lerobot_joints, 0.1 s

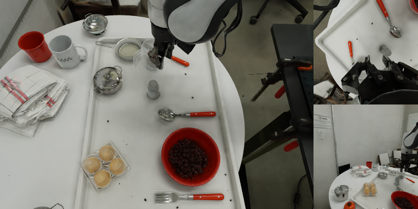R joints 7 34 -17 -120 20 152 6, 566 -106 131, -1 0 -100, 51 86 0, 42. Camera 567 308 645, 2 -45 -89, -100 -5 0
{"j1.pos": 7.5, "j2.pos": 34.4, "j3.pos": -17.1, "j4.pos": -119.7, "j5.pos": 20.3, "j6.pos": 151.6, "j7.pos": 6.3, "grip.pos": 49}

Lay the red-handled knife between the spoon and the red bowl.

{"j1.pos": -1.4, "j2.pos": 33.0, "j3.pos": -15.2, "j4.pos": -126.0, "j5.pos": 22.2, "j6.pos": 157.1, "j7.pos": -5.3, "grip.pos": 50}
